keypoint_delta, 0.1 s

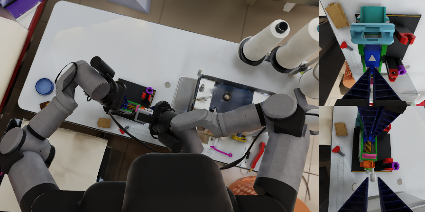R -34 1042 171, -47 80 38, 28 -27 92, 21. L -132 1047 199, 23 97 -7, 31 -1 95, 7. Camera 1159, 0 98 18, 100 0 0

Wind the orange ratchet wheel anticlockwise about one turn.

R500504500499501497502499505 L500500500498500493502500507
